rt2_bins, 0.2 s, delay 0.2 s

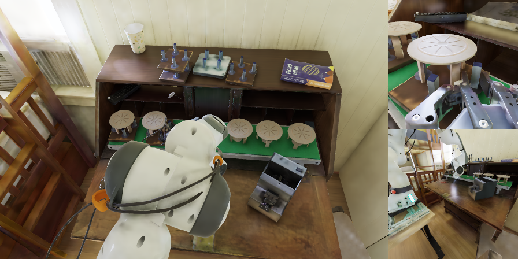R 687 -109 121, 83 50 -24, 52 -86 0, 25. Camera -18 -202 947, 64 -1 -77, -6 -100 -4

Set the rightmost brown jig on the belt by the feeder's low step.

0 128 128 128 128 128 128 180
